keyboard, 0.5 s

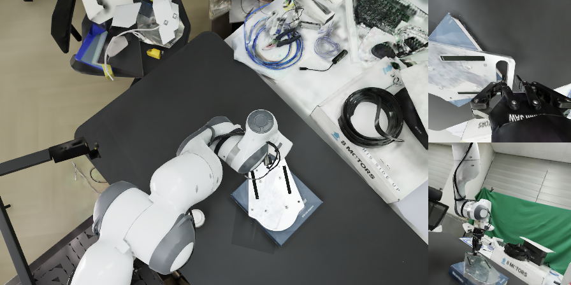R 179 1286 334, 16 99 2, -16 0 99, 34. Camera 1354, 0 96 27, 100 0 0

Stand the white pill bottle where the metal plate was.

> r4 x1
